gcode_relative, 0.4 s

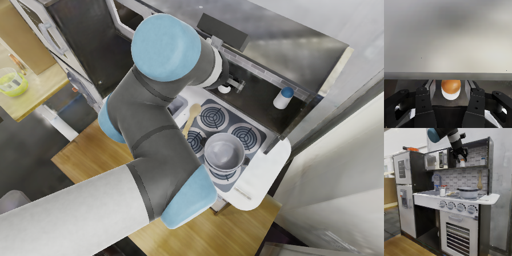R 836 -91 519, 65 2 -76, 3 -100 0, 46. Camera 520 -252 914, 35 30 -89, 65 -76 0

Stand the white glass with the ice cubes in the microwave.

G91 G1 X-57.0 Y22.6 Z10.8 A0.1 B-2.9 C11.7 S45.4
